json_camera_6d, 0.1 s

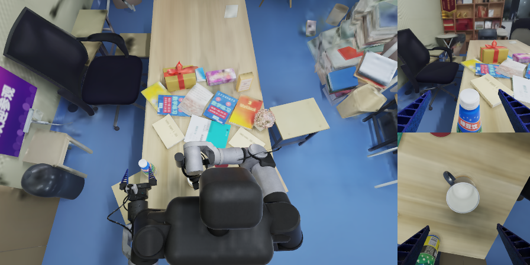R -35 216 1069, 2 39 92, 32 87 -38, 103. L -293 179 1025, -13 -89 44, 99 -13 4, 103. Camera 1261, -2 -39 -92
{"right": {"position": [-0.035, 0.216, 1.069], "rotation": [0.946, -0.303, 0.112, 0.322, 0.869, -0.376], "gripper": 0.103}, "left": {"position": [-0.293, 0.179, 1.025], "rotation": [-0.023, -0.442, -0.897, 0.991, -0.130, 0.038], "gripper": 0.103}}

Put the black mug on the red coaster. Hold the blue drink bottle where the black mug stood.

{"right": {"position": [-0.032, 0.222, 1.087], "rotation": [0.947, -0.303, 0.111, 0.322, 0.870, -0.374], "gripper": 0.103}, "left": {"position": [-0.290, 0.187, 1.045], "rotation": [-0.023, -0.444, -0.896, 0.991, -0.129, 0.038], "gripper": 0.103}}
